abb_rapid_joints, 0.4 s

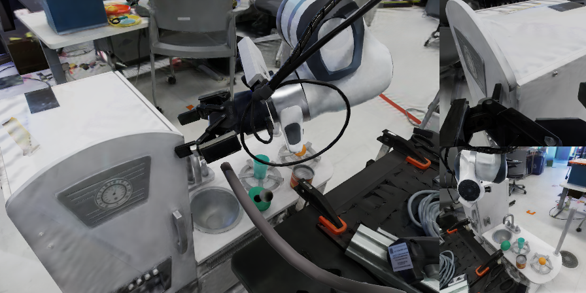R joints -36 46 50 -132 125 146 -10, 510 303 363, 46 82 -34, 87 -49 0, 88. Camera 124 463 685, 65 -41 -64, -54 -84 0
MoveAbsJ [-35.9,46.1,50.0,-132.0,124.8,146.0,-9.8], vmax, fine, tool0;
g_MoveTo 87.7;

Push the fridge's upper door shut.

MoveAbsJ [-34.6,47.5,48.5,-130.2,124.3,145.9,-9.6], vmax, fine, tool0;
g_MoveTo 88.2;
